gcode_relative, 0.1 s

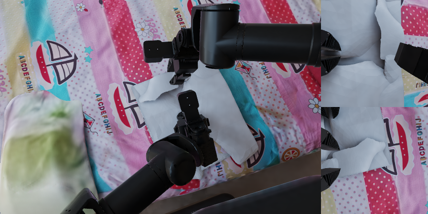R 492 -107 112, 7 21 -98, 98 -19 3, 32. L 373 -108 41, 56 -10 -83, -7 -100 7, 10. Camera 160 54 929, 29 -10 -95, -34 -94 0

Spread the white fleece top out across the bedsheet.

T1 G91 G1 X-0.7 Y3.0 Z-1.8 A-0.2 B0.2 C0.6 S31.7
T2 G91 G1 X0.4 Y-0.2 Z0.5 A-0.2 B-0.1 C0.1 S0.0
